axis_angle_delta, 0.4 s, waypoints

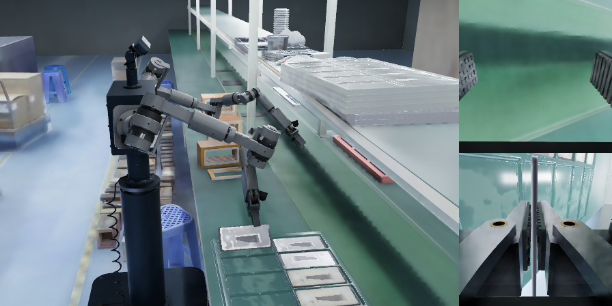R 359 -363 81, 1 -81 -58, 0 -58 81, 4. L 657 119 173, 56 -52 -64, -21 -84 50, 81. Camera 87 -1704 829, 13 93 -34, 99 -13 0

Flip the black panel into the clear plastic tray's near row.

right position: -0.2 0.3 -0.5; rotation: -0.90 0.39 0.21 0.3; gripper: 0.0
left position: 0.0 0.0 0.0; gripper: 8.0
